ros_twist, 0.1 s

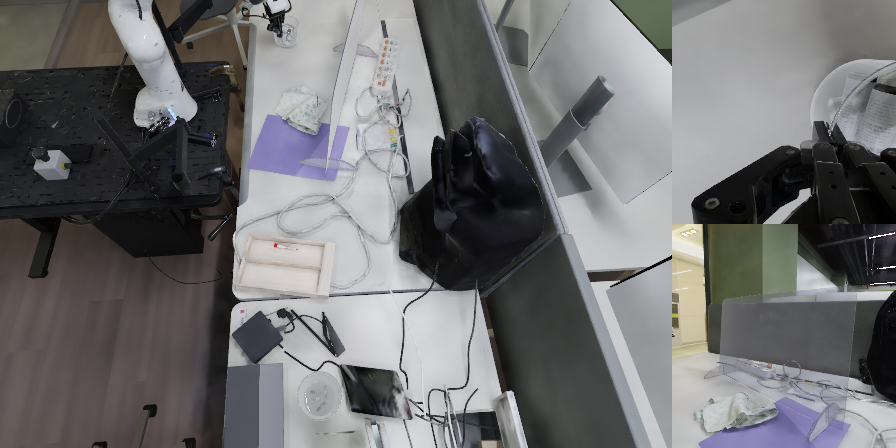R 374 380 83, 5 11 -99, 41 91 12, 5. Camera 507 -1047 1150, 3 45 -89, 100 -7 0

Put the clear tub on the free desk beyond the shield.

twist: {linear: {x: -0.001, y: 0.001, z: -0.004}, angular: {x: 0.00, y: 0.00, z: 0.00}}
gripper: {position: 0.000}
